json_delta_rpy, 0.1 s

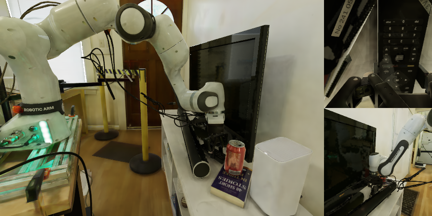R 676 -160 14, 1 -17 -99, 99 10 -1, 56. Camera 167 -666 433, 39 88 -27, 92 -40 0

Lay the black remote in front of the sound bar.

{"arm": {"position": {"x": 2.3, "y": 3.1, "z": 16.4}, "grip": 0.17}}
